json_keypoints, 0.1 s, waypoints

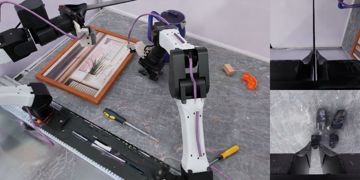R 380 16 26, -1 34 -94, 100 1 -1, 19. L 274 241 343, 96 -29 -1, -1 0 -100, 5. Camera -205 -227 716, 54 31 -78, 50 -87 0
{"right": {"points": [381.3, -24.4, 139.2, 360.3, 15.9, 26.5, 398.8, 16.4, 26.1]}, "left": {"points": [159.2, 275.5, 343.9, 273.9, 240.7, 330.5, 274.1, 240.8, 355.7]}}

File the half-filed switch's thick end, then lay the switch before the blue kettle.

{"right": {"points": [382.6, -26.4, 138.3, 370.6, 13.2, 25.2, 390.6, 13.4, 25.0]}, "left": {"points": [159.2, 275.4, 343.0, 273.9, 240.3, 332.8, 273.9, 240.3, 352.8]}}
